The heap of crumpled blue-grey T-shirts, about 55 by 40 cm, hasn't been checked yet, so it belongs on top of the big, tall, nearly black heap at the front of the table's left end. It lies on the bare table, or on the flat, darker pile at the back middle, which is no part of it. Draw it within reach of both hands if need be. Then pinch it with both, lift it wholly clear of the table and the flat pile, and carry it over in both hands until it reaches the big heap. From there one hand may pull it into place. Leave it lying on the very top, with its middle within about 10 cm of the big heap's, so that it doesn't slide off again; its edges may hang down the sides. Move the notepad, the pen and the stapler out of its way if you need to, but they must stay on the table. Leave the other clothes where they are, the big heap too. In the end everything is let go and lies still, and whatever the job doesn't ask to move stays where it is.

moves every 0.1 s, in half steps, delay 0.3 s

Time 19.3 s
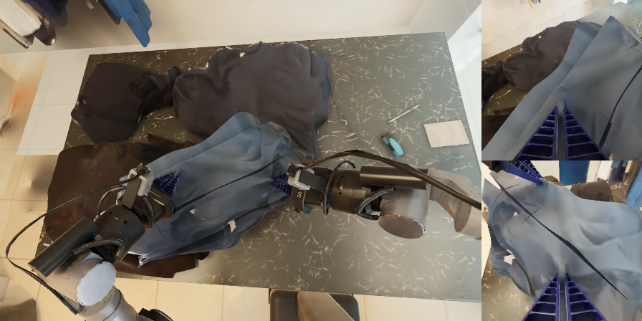C571 R497650282415546524526499596010e612596234 L441640287537554575586510451009e427643189

R496530483 L505518494
R494524483500498502490 L505516494
R494522485 L505518494500500502491
R494524483500498502491 L507518495
R494520485 L504514496
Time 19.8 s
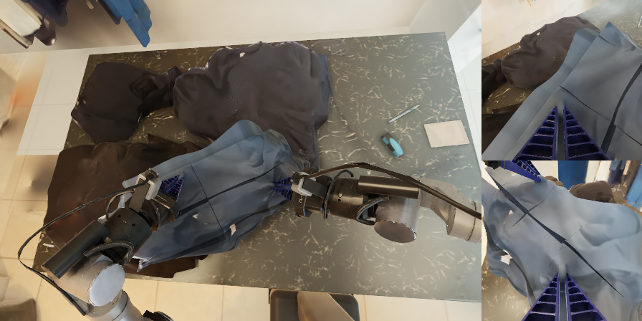C571 R498658281413542525528500596010e614601235 L442644286536555575586513450009e428646188

R494520483500496502491 L504514496
R494516485 L502512496
R494514483 L502512496498500502491
R494512485502498502490 L502512496
R494514485 L504512496
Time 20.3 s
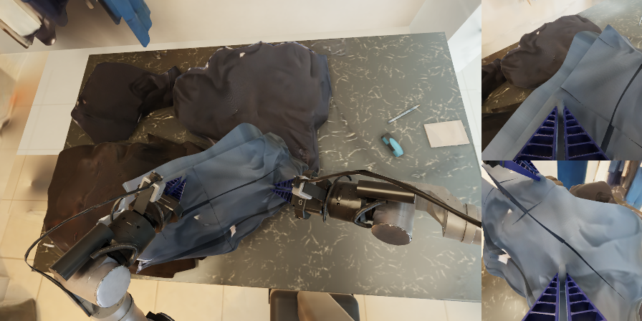C571 R498662280412540526528500596010e614603236 L443646285535555576586514450009e429648186

R494512485 L502510498
R493506487 L502508498
R493504487 L502508498
R493504487 L500508498
R493504487 L500506498
